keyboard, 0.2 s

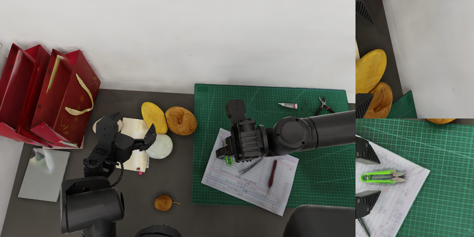R 189 824 143, 0 100 0, 100 0 10, 49. L -122 740 247, 27 59 76, 94 0 -33, 108. Camera 856, 1 95 32, 100 -1 0

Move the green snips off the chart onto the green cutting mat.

R> a1 f6 s1 x1
